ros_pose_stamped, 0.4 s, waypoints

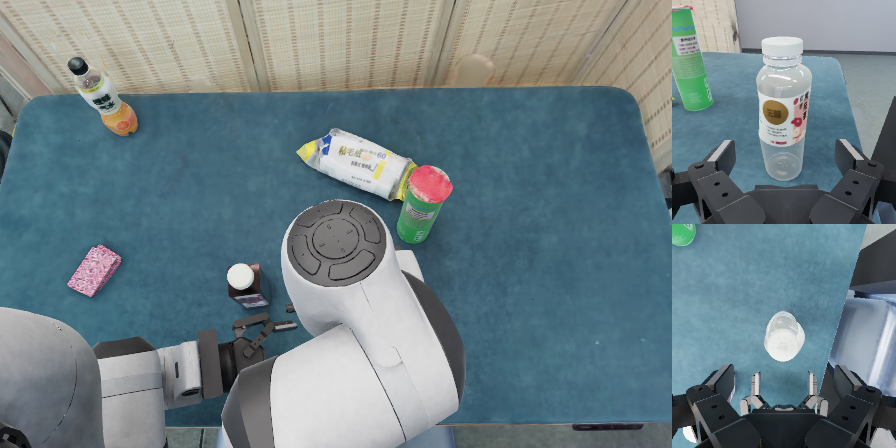R 311 -21 254, -1 0 -100, -98 -21 1, 85. L 296 49 103, 20 -93 -31, -98 -21 0, 85. Camera 202 -26 875, 39 1 -92, 0 -100 -2
right_pose: {position: {x: 0.3110, y: -0.0208, z: 0.2543}, orientation: {x: 0.778, y: -0.629, z: -0.003, w: 0.002}}
right_gripper: {position: 0.0849}
left_pose: {position: {x: 0.2956, y: 0.0492, z: 0.1034}, orientation: {x: 0.631, y: -0.509, z: 0.456, w: 0.368}}
left_gripper: {position: 0.0849}

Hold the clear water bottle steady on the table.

right_pose: {position: {x: 0.3130, y: -0.0236, z: 0.2161}, orientation: {x: 0.778, y: -0.629, z: 0.000, w: 0.001}}
right_gripper: {position: 0.0750}
left_pose: {position: {x: 0.3057, y: 0.0102, z: 0.0997}, orientation: {x: 0.631, y: -0.509, z: 0.456, w: 0.368}}
